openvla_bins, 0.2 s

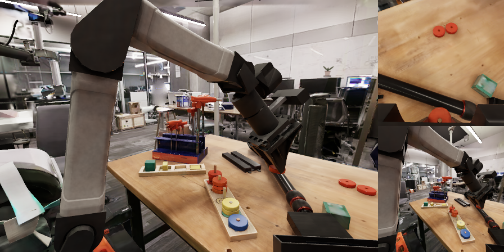R 210 98 458, 65 73 22, 17 14 -98, 32. Camera 276, -3 -98 -21

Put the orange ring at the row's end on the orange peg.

105 128 125 125 110 124 0
